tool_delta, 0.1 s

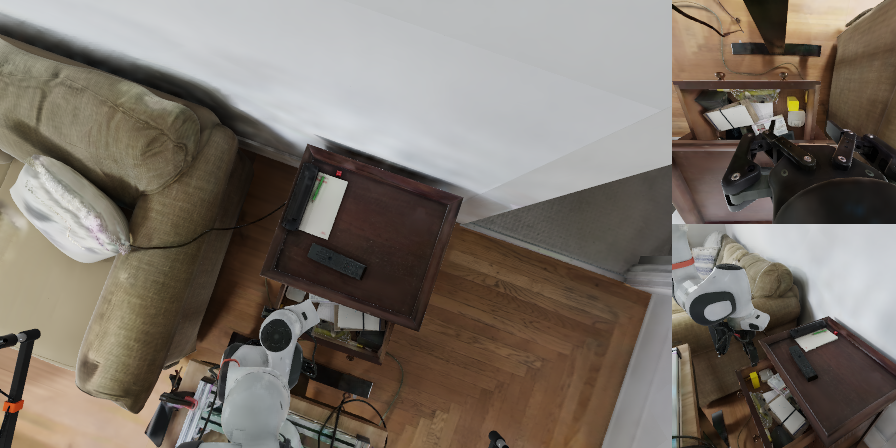R -129 1400 -160, 0 100 0, -94 0 34, 88. Camera 1470, 0 100 8, 100 0 0

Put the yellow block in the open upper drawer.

done
